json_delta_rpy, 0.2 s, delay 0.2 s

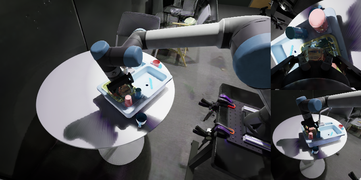R 713 171 108, -19 -23 -95, 59 75 -30, 66. Camera 436 586 658, 30 -60 -74, -89 -45 0

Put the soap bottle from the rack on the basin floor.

{"arm": {"position": {"x": -0.1, "y": 0.3, "z": -1.5}}}
